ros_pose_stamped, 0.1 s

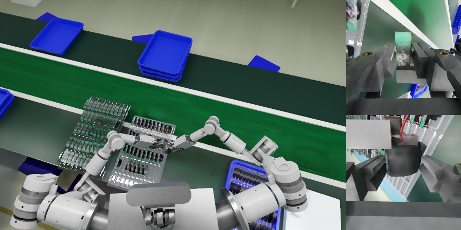R 352 -19 153, -4 64 -76, 5 -76 -65, 46. L 385 3 170, 6 -76 -64, 5 -64 76, 22. Camera -84 -30 1399, 49 -2 -87, -5 -100 0
right_pose: {position: {x: 0.3524, y: -0.0190, z: 0.1525}, orientation: {x: -0.939, y: -0.031, z: 0.012, w: 0.343}}
right_gripper: {position: 0.0462}
left_pose: {position: {x: 0.3847, y: 0.0030, z: 0.1697}, orientation: {x: 0.906, y: 0.034, z: 0.015, w: 0.422}}
left_gripper: {position: 0.0224}

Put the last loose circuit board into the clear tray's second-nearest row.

right_gripper: {position: 0.0644}
left_pose: {position: {x: 0.3847, y: 0.0033, z: 0.1693}, orientation: {x: 0.906, y: 0.034, z: 0.015, w: 0.422}}
left_gripper: {position: 0.0160}
